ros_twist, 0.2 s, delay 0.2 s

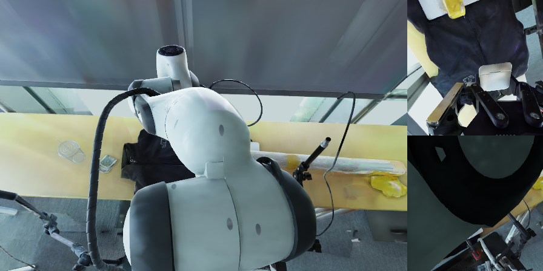R 581 139 303, -10 4 -99, -93 36 10, 52. Camera 145 13 1029, 50 3 -87, 6 -100 0

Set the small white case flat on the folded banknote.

twist: {linear: {x: -0.008, y: 0.125, z: -0.051}, angular: {x: -0.01, y: -0.03, z: -0.08}}
gripper: {position: 0.013}
